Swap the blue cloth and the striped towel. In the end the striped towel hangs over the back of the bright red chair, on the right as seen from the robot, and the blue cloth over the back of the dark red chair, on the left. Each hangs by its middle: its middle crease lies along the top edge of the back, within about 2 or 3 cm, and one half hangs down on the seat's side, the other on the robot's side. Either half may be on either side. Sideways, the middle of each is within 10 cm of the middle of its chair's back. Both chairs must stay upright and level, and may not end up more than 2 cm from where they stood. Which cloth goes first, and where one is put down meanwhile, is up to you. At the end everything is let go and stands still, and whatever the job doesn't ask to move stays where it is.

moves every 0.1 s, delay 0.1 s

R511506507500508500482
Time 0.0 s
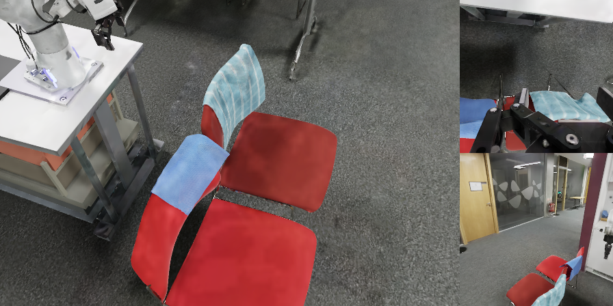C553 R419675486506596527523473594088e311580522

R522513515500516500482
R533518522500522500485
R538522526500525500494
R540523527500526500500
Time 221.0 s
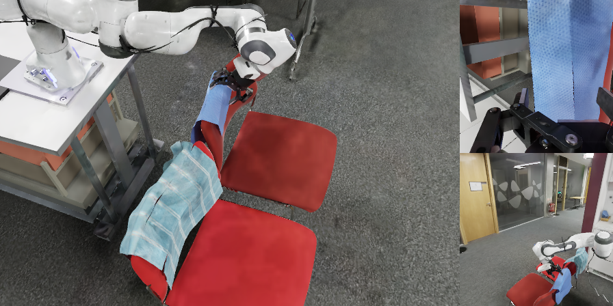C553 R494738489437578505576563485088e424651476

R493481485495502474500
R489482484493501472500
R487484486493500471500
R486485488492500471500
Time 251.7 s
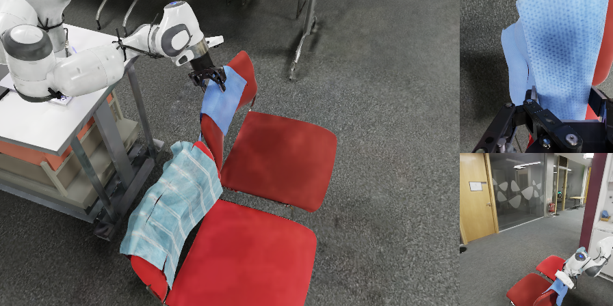C553 R491743498533593484589463474066e379658435

R502498496500500512490e523476508
R503499495500500508490
R503500495499500505490
R504501495
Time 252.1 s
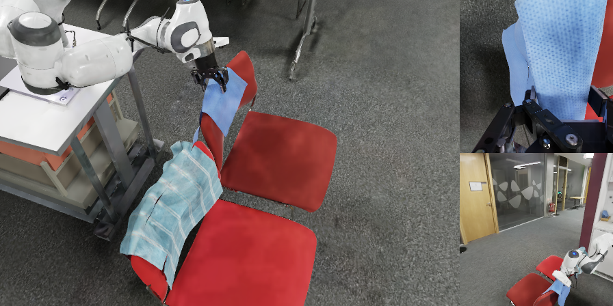C553 R491744499522596484593474473067e385652437

R504501495e504489502
R504500495e503491502
R504500495
R504500495
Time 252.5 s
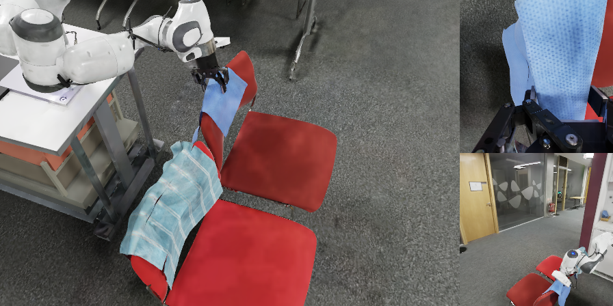C553 R491744499521596483593475473067e386650438

R504500495
R504500495
R504500495
R504500495
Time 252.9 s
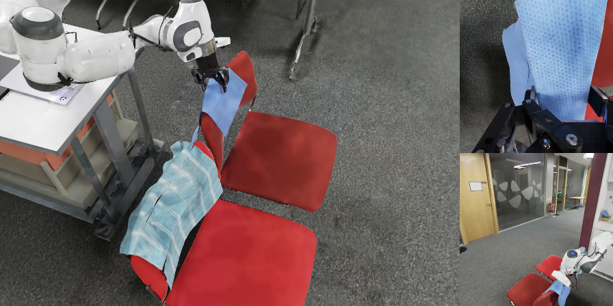C553 R491744499520597483593476473067e387649438

R504500495
R504500495
R504501496
R504502498500500500490
R504502498
R504502499
R504502499500501500514e505493503
R504502499e505493503
R504502499
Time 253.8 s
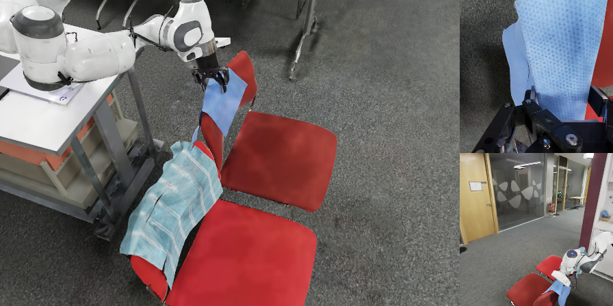C553 R491744499520597483593476473071e387649439

R502503499500500500496
R498503500499499500489
R496502500500499500491
R498500499
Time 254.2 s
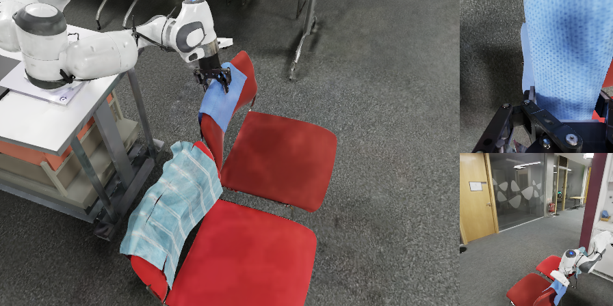C553 R492744499520597484593476472070e389648439

R498499499
R498499499
R498499499
R498499499
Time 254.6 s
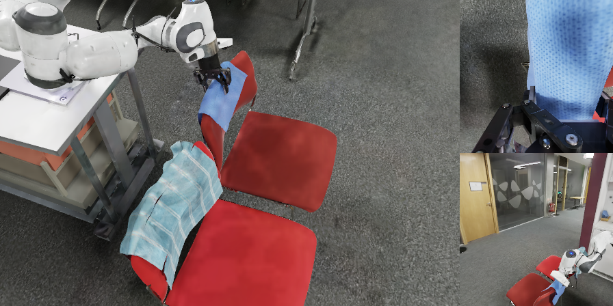C553 R493745498520597484593476472070e389647439

R498499499
R498499499
R498499500
hold
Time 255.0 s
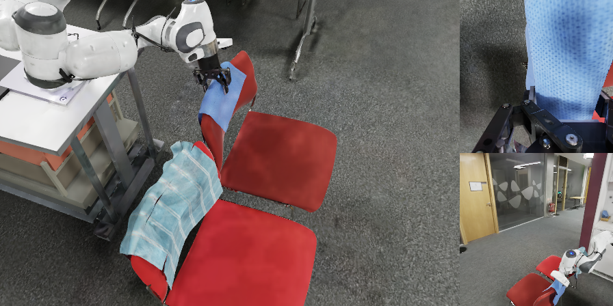C553 R492744498520597483593476472070e389647439

hold
hold
hold
hold
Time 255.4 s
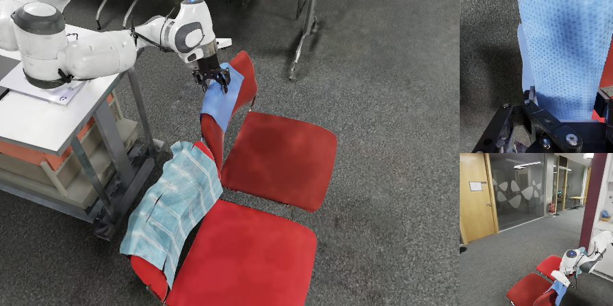C553 R492744498520597484593476472070e388647439

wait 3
R501500500499500500506
R501500500499500500506
hold
hold
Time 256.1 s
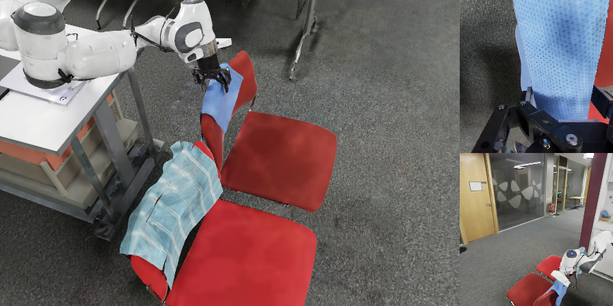C553 R492744498520597483593476473077e388647439

hold
hold
hold
hold
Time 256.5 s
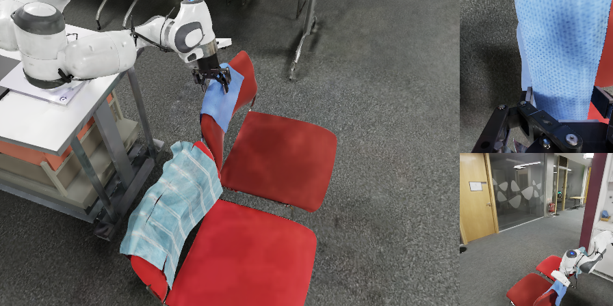C553 R492744498520597483593476473077e388647439

hold
hold
hold
hold
hold
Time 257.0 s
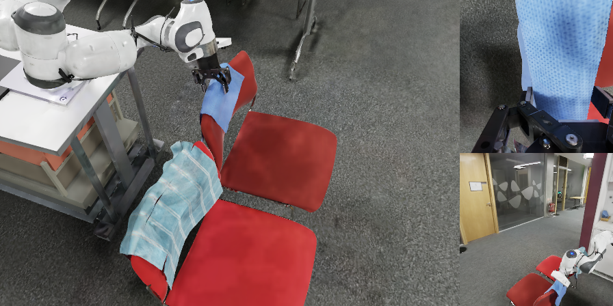C553 R492744498520596483593476473077e388647439

hold
hold
hold
hold
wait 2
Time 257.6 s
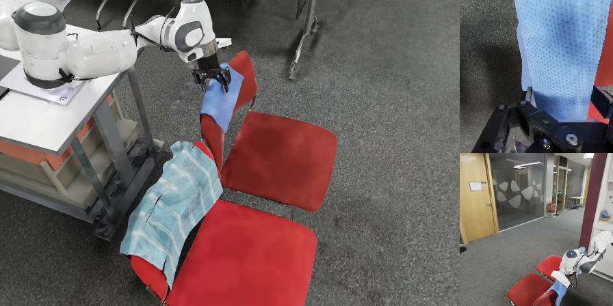C553 R492744498520596483593476473077e388647439

R501500500501500500505
R501500500501500500505
hold
hold
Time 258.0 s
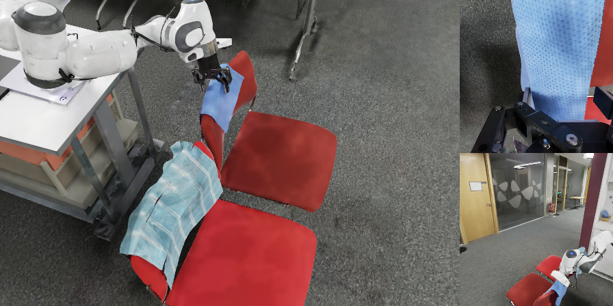C553 R492744498520596482593476472082e388647439

hold
hold
hold
hold
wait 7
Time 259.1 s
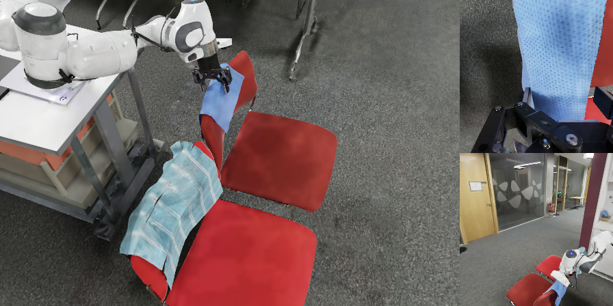C553 R492744498520597483593476472082e388647439

hold
R499500500
R498500501
R497500501500499500505
R497500501500499500505
R496500501500499500505
R495500501
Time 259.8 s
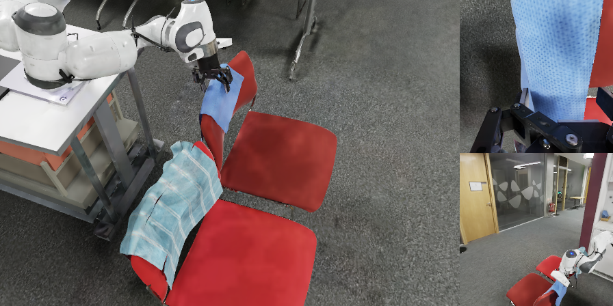C553 R492744498520597483593476472087e388647439

R495500501
R495500501
R495500501
R495500501
R496500501
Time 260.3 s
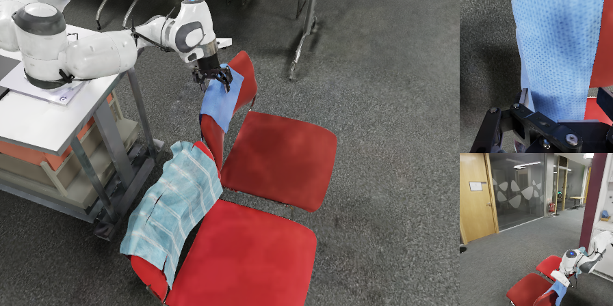C553 R492744498520597483593476472088e388647439

R497500500
R498500499
hold
hold
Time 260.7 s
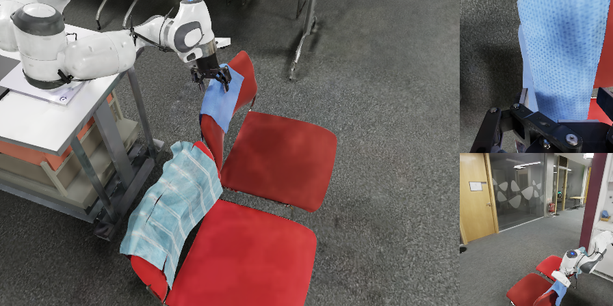C553 R491744499520597484593476473088e388647439

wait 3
R500491500
R498482501
R497474502
R495468502
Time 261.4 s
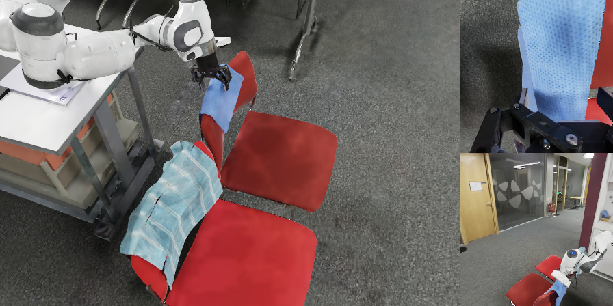C553 R491743499521597484593475473088e387647439

R491458501
R488450500498501502500
R485441501497501503500
R484436501497501503500
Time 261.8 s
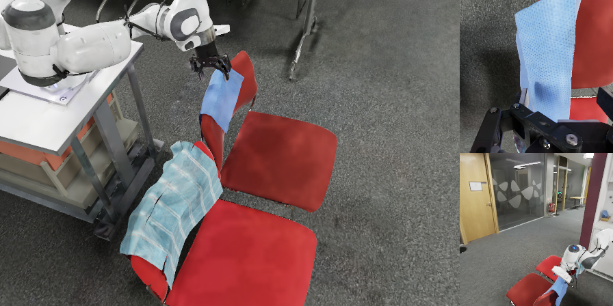C553 R491731501522596486593475473088e385643438

R483434501496501503500
R483434501496501503500
R485454499496501503500
R488474497497501503500
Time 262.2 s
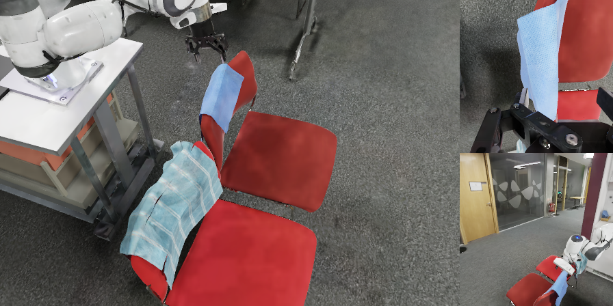C553 R489712503523596486593474473088e382635438

R491491495497501503500
R492499495498501503500
R493500496498501503500
R493500496498501503500
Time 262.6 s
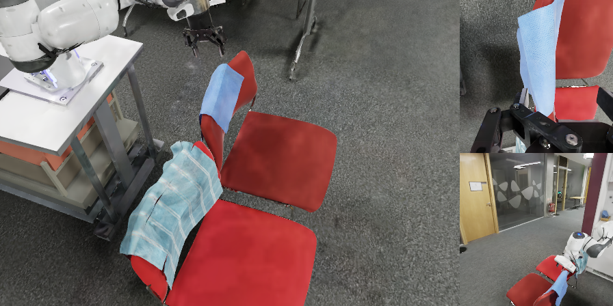C553 R488707503523596485593474473088e381632438

R495499497
R497498498
R499497499
R500497499
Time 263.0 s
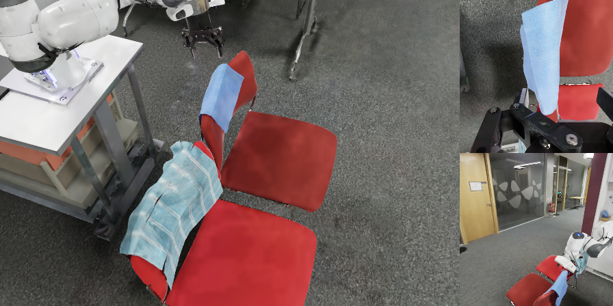C553 R486708503520597483593476473088e381632438

R501498499
hold
hold
hold
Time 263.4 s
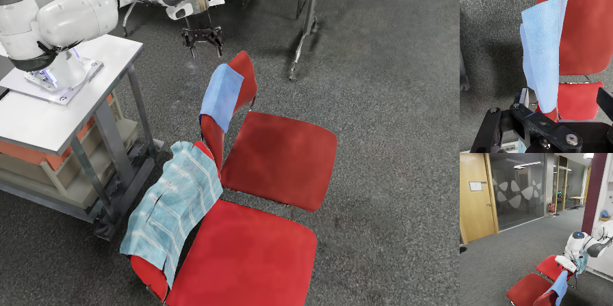C553 R486707502520596483593476473088e381631438

hold
hold
hold
hold
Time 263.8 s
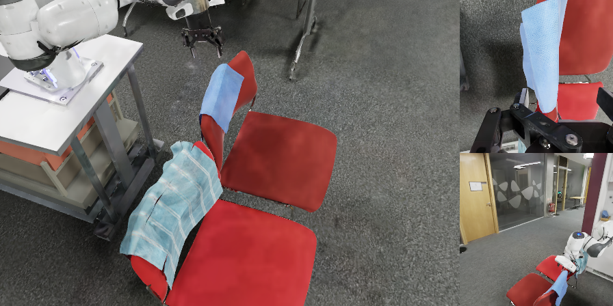C553 R486707502520596483593476473088e381631438

hold
hold
hold
hold
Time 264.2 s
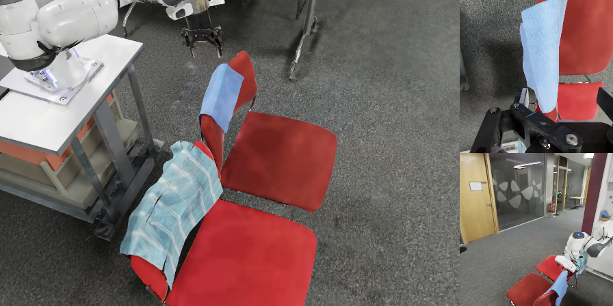C553 R486707502520596483593476473088e381631438

hold
hold
hold
hold
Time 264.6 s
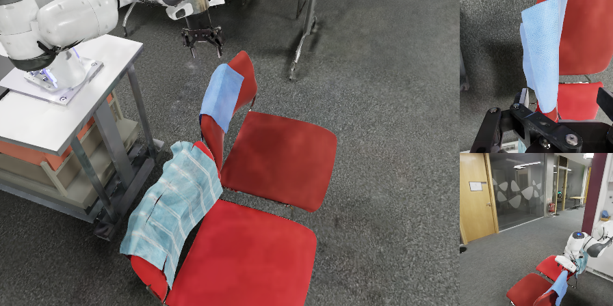C553 R486707502520596483593476473088e381631438

done
